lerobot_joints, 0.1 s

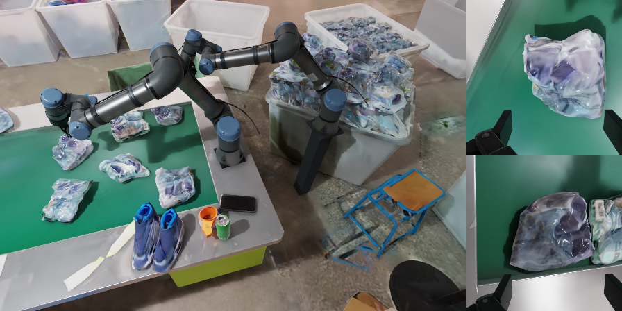R joints -25 -134 -57 -56 100 -112, 446 453 199, 1 42 -91, 2 91 42, 87. L joints -3 -122 -77 -51 67 136, 284 1062 210, 41 29 -86, -71 -50 -50, 87. Camera -853 612 1112, 59 -23 -77, -36 -93 0
{"right_j1.pos": -24.7, "right_j2.pos": -134.2, "right_j3.pos": -57.5, "right_j4.pos": -55.6, "right_j5.pos": 99.8, "right_j6.pos": -112.1, "right_grip.pos": 99, "left_j1.pos": -3.5, "left_j2.pos": -121.8, "left_j3.pos": -77.3, "left_j4.pos": -51.2, "left_j5.pos": 66.7, "left_j6.pos": 136.4, "left_grip.pos": 99}

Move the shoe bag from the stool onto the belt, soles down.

{"done": true}
